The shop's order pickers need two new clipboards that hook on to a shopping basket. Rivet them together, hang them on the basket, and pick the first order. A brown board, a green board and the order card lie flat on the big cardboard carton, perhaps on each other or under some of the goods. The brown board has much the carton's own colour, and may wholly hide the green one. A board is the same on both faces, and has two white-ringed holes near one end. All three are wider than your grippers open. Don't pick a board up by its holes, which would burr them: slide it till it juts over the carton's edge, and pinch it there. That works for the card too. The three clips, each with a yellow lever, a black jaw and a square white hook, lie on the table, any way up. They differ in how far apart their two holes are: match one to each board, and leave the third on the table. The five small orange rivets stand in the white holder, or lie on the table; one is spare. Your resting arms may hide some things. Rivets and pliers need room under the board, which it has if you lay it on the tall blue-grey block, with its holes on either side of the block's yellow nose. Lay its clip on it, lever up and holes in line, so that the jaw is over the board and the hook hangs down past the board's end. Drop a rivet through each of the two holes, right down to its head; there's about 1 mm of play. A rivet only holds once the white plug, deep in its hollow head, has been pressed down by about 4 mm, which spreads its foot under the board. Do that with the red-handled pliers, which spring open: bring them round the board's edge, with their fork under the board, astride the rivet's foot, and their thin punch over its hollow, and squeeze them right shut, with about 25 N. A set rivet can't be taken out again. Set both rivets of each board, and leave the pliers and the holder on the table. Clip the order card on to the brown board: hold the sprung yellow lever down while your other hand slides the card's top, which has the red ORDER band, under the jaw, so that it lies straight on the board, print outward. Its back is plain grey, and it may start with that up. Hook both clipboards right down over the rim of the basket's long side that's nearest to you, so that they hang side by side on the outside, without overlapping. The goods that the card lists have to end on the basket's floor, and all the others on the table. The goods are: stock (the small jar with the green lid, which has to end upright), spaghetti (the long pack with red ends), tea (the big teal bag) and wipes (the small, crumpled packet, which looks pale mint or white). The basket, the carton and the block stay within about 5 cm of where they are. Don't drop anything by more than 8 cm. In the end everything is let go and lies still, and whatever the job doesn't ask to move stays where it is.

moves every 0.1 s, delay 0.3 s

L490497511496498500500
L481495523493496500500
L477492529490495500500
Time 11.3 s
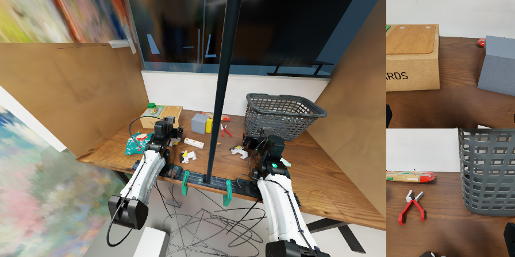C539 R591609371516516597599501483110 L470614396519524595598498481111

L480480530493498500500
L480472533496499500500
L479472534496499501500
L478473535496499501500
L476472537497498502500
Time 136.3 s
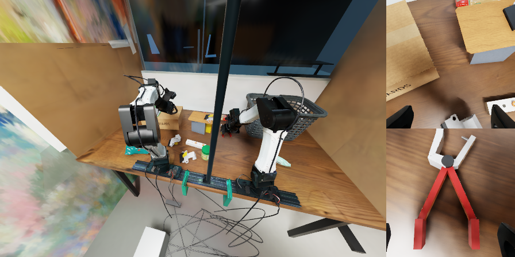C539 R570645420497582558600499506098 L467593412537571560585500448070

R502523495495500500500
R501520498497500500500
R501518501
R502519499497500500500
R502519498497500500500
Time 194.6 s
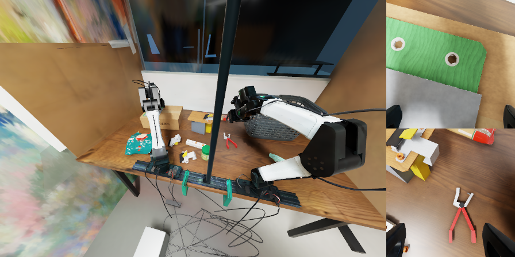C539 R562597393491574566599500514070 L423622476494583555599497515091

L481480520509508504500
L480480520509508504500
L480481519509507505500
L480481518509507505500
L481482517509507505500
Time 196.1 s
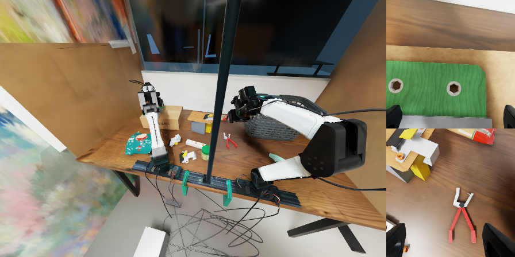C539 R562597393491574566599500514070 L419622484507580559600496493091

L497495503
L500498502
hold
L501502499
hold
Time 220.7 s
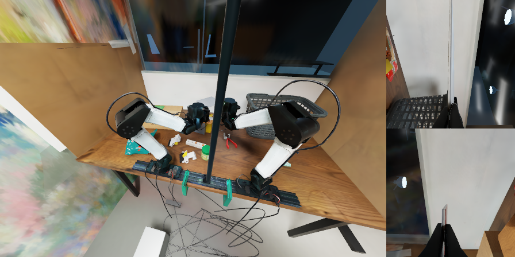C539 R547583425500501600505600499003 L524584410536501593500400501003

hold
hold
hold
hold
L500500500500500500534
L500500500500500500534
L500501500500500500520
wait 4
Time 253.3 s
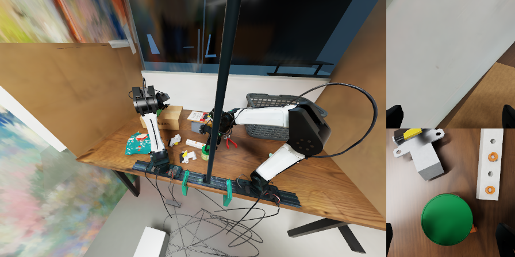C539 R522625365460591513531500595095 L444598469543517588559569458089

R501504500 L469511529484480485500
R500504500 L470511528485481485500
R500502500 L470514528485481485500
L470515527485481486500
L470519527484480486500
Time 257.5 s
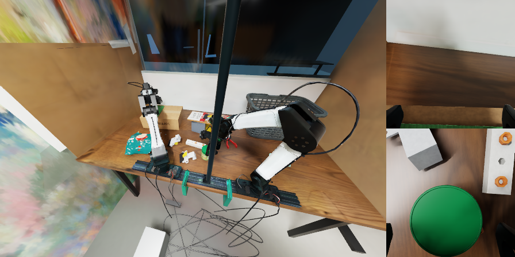C539 R524635364463592512531500595095 L414618499507562578600500491089

R499510498
R497509499500501500500
R496508501501501501500
R498506499
R501506495
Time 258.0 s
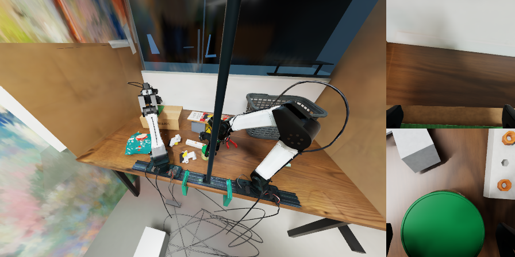C539 R523639365463592512531500595095 L414618499507562578600500491089

R501506495
R501506495
R501505495
R501505495
R502504496
R501502498
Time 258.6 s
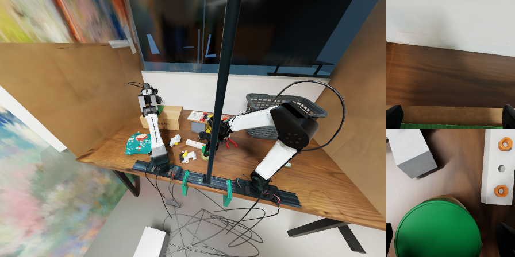C539 R522639366461591514531499595095 L414618499507562578600500491089

hold
hold
hold
R501500501501500499460
R501500501501500499460
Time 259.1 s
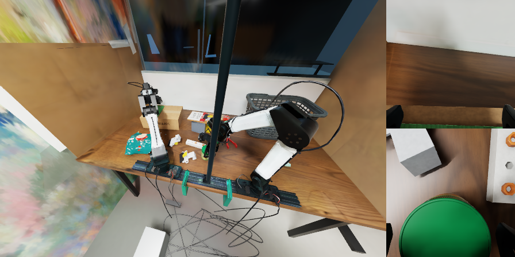C539 R522640365462592513531500595095 L414618499507562578600500491089

R501500501501500500482
R501500501500500500490
R501500500500500500490
R501500500500500500490
hold
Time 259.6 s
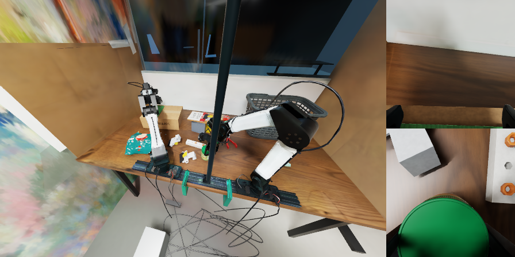C539 R522640365462592513531499595066 L414618499507562578600500491089

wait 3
R500486505502501501490
R499471510503502502490
R497457514505502503490
R492457520507502505490
R495453531509505507490
R503456532507508505490
R506457533507509505490
R503459532508509505490
R502464529508508505490
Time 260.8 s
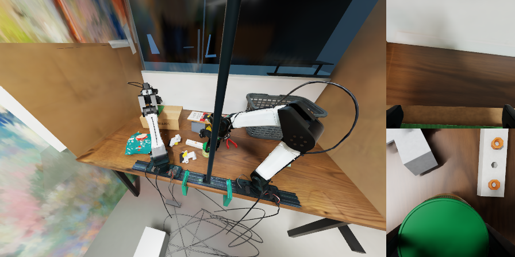C539 R524633367464592514534499594066 L414618499507562578600500491089

R501468526507507505490
R501470523507507505490
R500472521506506504490
R500473520506505504490
R499473520506505504490
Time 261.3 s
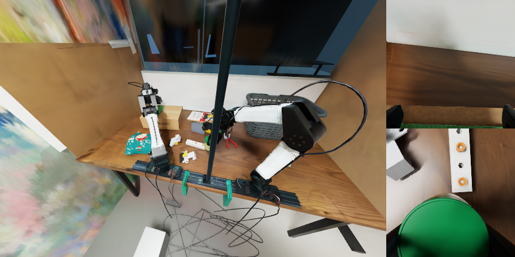C539 R527626374465591521543496590066 L414618499507562578600500491089

R499474519506505504490
R499474518506505504490
R499476517505504504490
R498477515505503504490
R497478513505502504490
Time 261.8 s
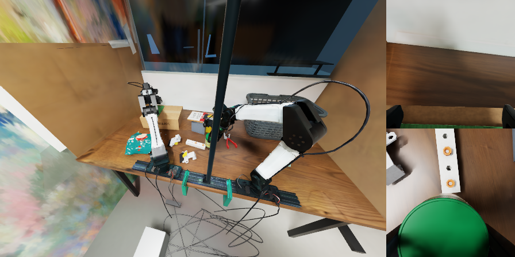C539 R529623378465590524547495588066 L414618499507562578600500491089

R497480512505502503490
R497480512505502503490
R497480512505502503490
R497483509504502503490
R498489505502501502490
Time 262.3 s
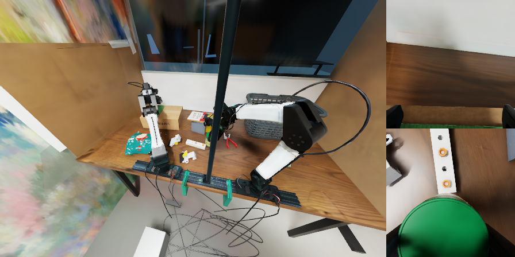C539 R529622379465590526549494587066 L414618499507562578600500491089

R499493502
R500496501
R500498500
hold
hold
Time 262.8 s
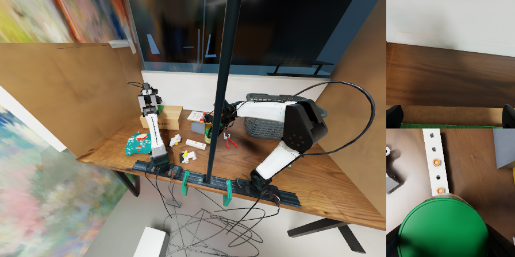C539 R528618382464588529550492586066 L414618499507562578600500491089

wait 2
R506491510502504501490 L500506499
R512483521504509502490 L501513498499500500500
R514479526505511502490 L501519497498500499500
R517478528505512502490 L502522495496500499500
R520478528504513501490 L501519496
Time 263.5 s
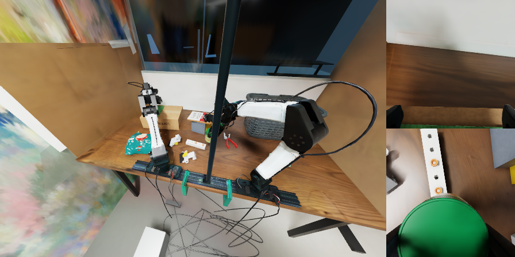C539 R530616383464588531552492585066 L413618500507561579600500491089

R520481526504512500490 L501518497
R520482527504513500490 L501520497
R522484527504513500490 L501520498
R521487525503513500490 L501520498
R523487526503513500490 L501520497499500499500
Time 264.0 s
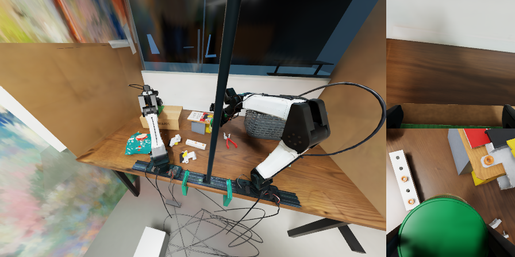C539 R537605395466583544566488575065 L414623499507562578600500491089

R524487526502513500490 L501521495
R523488525502513500490 L501519494
R523486524503513500490 L501513492497499499500
R525485524503513500490 L500513489497499499500
R524487523503512500490 L500513488496499499500
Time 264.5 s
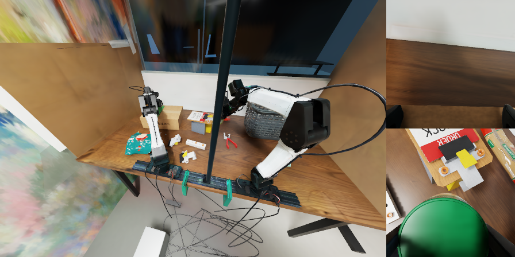C539 R546595404471578555577485562065 L413625500507560579600501491089

R526486524503513500490 L500513486495499499500
R528487523503514500490 L499513486496499499500
R527488522503513500490 L499513486496499499500
R529487521503513501490 L498513485496499499500
R530486522503514501490 L497513484495499498500
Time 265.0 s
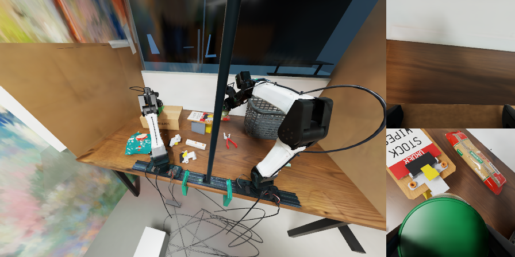C539 R555584413478573565586483548065 L414626499507559580600501490089

R529488520503513501490 L497513485495499498500
R530487520503513500490 L497513484496499499500
R532487519503514501490 L497513483496498499500
R531488518503513501490 L496514484495498499500
R533488517503514501490 L496514484495498499500
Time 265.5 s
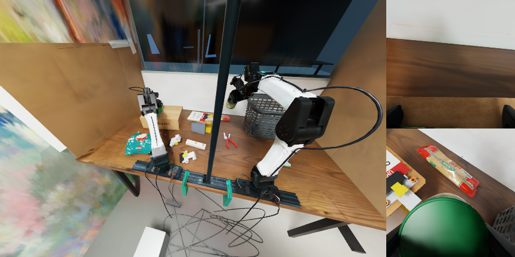C539 R566574419487567573593483532065 L414625498508559580599501490089

R534488517503514500490 L496514482495498499500
R532490516503513500490 L495514482495498499500
R536491516502514500490 L495515481495498499500
R539491516502515501490 L495515481495498499500
R537494515502514501490 L495515481495498499500
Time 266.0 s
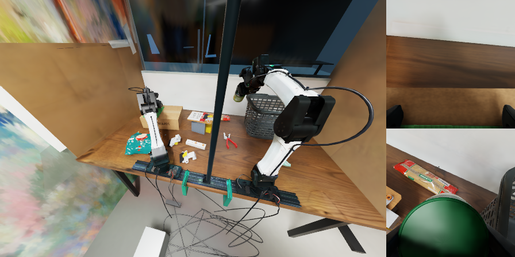C539 R579565425498561579597483515065 L414625495507559580599501490089

R538497514502514501490 L495515481496498499500
R540498514501515500490 L495515480496498499500
R539499514501514500490 L495515480495498499500
R542503514500514500490 L495515480495498499500
R544506514500515500490 L495515480495498499500
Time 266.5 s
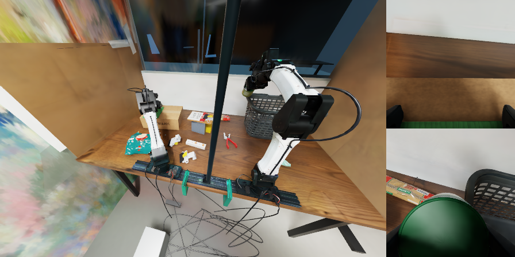C539 R593557428510556582599485498065 L414625492508559580599501490089

R542508513499514500490 L495516480495498499500
R542514513498514501490 L495516480495498499500
R543519514497514502490 L495516479495498499500
R540521513497513502490 L495516480495498499500
R540527513495513503490 L495516479495498499500
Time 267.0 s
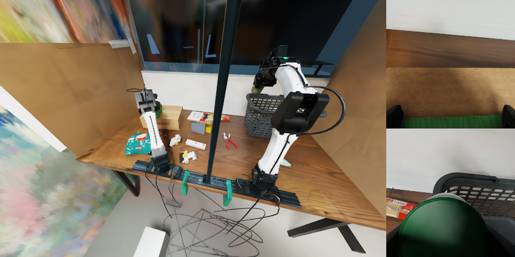C539 R609555432523554581597486481065 L413625489508559580599501490089

R540530513495512504490 L495516479495498499500
R536529513496511504490 L495516479495498499500
R535534510494511505490 L495516480495498499500
R533537509493511506490 L495516479495498499500
R531536508494510505490 L496516480495498499500
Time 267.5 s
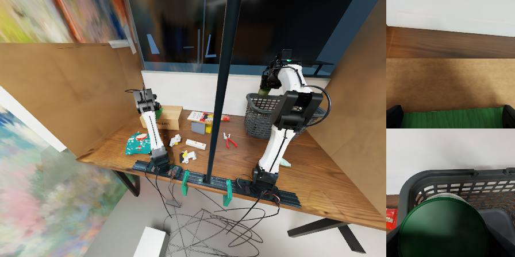C539 R624561435532558575594489468065 L413625485508559580599501490089

R532539506493510505490 L496516479495498499500
R531542505492509505490 L496516479495498500500
R528539505493508505490 L496516480495498499500
R528543504492508505490 L496516482496498500500
R528544504492508506490 L497515483496498500500
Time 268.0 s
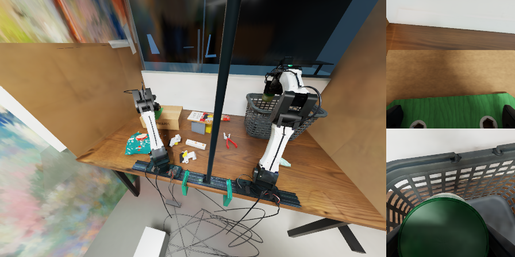C539 R635572437535566567591494458065 L412625482508559580599500490089

R525541504493507505490 L497515484496498500500
R525544501492507505490 L497515485496498499500
R524546499492507506490 L497514487496498499500
R525547498491507506490 L497514487495498499500
R526550496491507507490 L497514487495498499500
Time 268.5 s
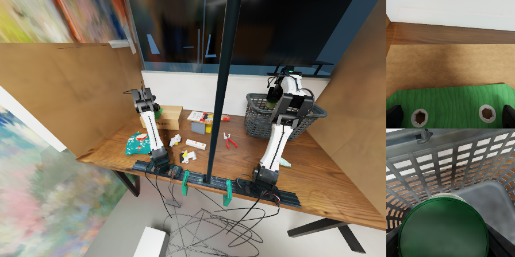C539 R646585437536574557587496450065 L412625480508559581599501490089

R525551495491507507490 L497514488495498499500
R524551494492508507490 L497514489496498499500
R517539497494506505490 L498513492496498499500
R515540496494505506490 L498513494496499499500
R515543494493505507490 L498513496497499499500
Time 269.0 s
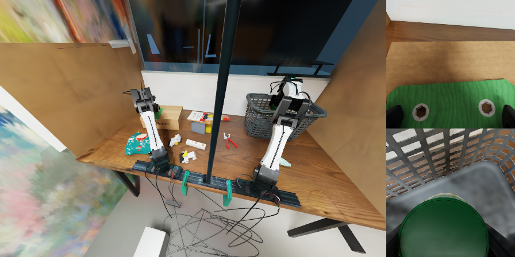C539 R656599434535582546582497442065 L412625478508559581599501490089

R518550492492506508490 L498511497
R515555490490506508490 L499511497497499499500
R509553491491505508490 L499512497497499499500
R504545493492504507490 L499510497
R501533496494502505490 L499510497
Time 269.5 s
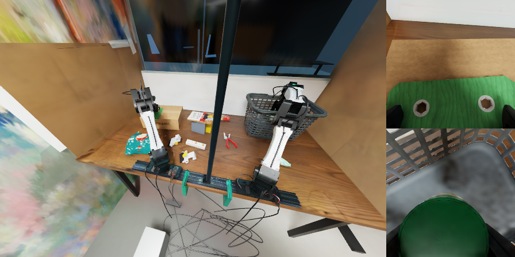C539 R662612430531588537577499436065 L412625478508559580599502489089

R502532498496502504490 L499511497497499499500
R503531501497501502490 L499511497497499499500
R503532501497501502490 L499510498498499499500
R500537497495501503490 L499510498498499499500
R499536496494501504490 L499510497497499499500
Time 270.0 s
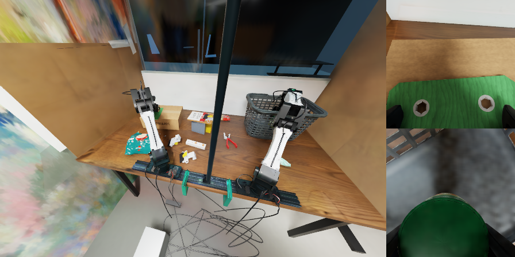C539 R665621428528591531575500433065 L412625478508559580599502489089

R500534497495500503490 L499511497497499498500
R502531500496500502490 L499510498498499499500
R503531502497500501490 L499510498498499499500
R502532501497500502490 L499511497497499499500
R501532499496500502490 L499511497497499498500
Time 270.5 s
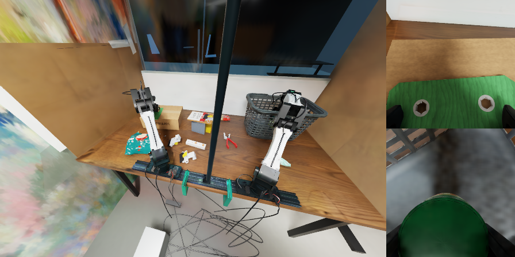C539 R666623430529590532574500433065 L412625478508559580599502489089

R498533496495500503490 L499510498498499499500
R498531496494500503490 L499510498498499499500
R498529495494500503490 L499511497497499499500
R498526496495500503490 L499511497497499498500
R499525497495500502490 L499510498498499499500
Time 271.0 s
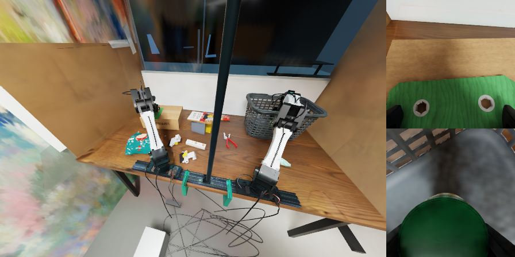C539 R667624431530589535574501433065 L412625478508559580599502489089

R499522497496500502490 L499510498498499499500
R499517497497500502490 L499511497497499499500
R499509498 L499511497497499498500
R500502500 L499510498498499499500
R500500500 L499510498498499499500
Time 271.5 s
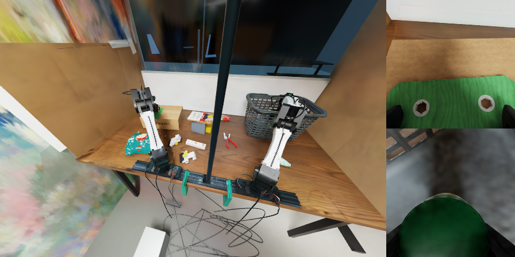C539 R666630431528591531574500433065 L412625478508559580599502489089

L499511497497499499500
R500502500 L499499497497499498500
R500503500 L499485497497498499500
R500502499500500500525 L500482508494497499500
R500500500500500500525 L499481523494496500500
